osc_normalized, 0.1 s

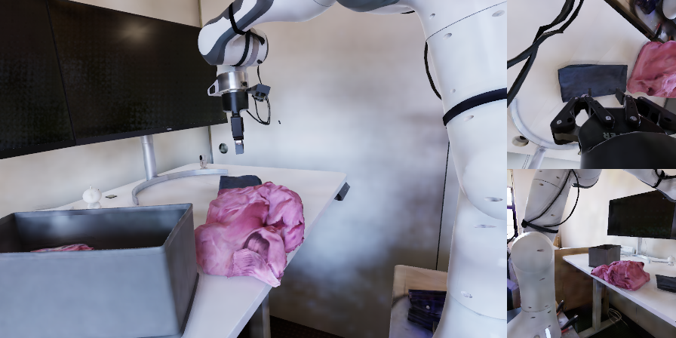R 556 -251 144, -11 10 -99, -44 89 14, 60. Camera 133 512 291, 44 -87 -23, -90 -44 -4

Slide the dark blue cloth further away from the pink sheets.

[0.043, -0.074, -0.020, 0.001, -0.013, 0.032, -0.36]
